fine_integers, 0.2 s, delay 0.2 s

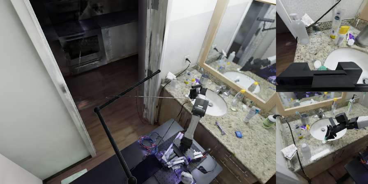R 431 343 35, 26 83 -50, 95 -30 -1, 27. Camera -613 -234 1185, 39 58 -72, 83 -56 0
43145,34335,3488,-18562,-13585,-10662,2651

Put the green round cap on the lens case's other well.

43022,34267,3277,-18555,-13615,-10603,2003
